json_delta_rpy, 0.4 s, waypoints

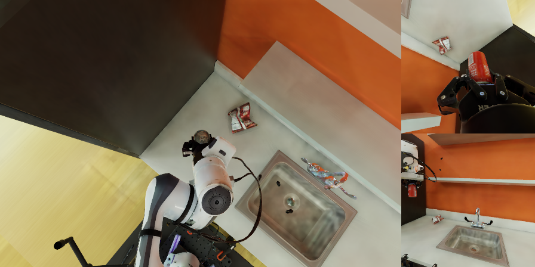R 461 288 393, 36 41 -84, -73 68 2, 58. Camera 353 209 1233, 14 11 -98, 64 -77 1

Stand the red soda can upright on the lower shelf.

{"arm": {"position": {"x": 81.1, "y": -89.8, "z": 129.7}, "rotation": {"roll": -2.1, "pitch": 1.5, "yaw": -24.4}, "grip": 0.20}}
